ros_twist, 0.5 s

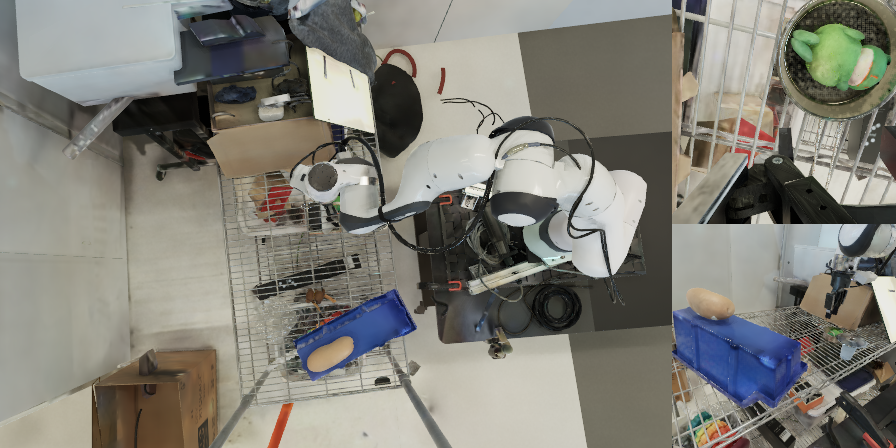R 660 -142 90, 2 -2 -100, -32 95 -2, 57. Camera 633 78 1524, 0 -9 -100, -100 4 0

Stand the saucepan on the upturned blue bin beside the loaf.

twist: {linear: {x: 0.001, y: -0.001, z: 0.000}, angular: {x: -0.01, y: 0.00, z: -0.01}}
gripper: {position: 0.057}
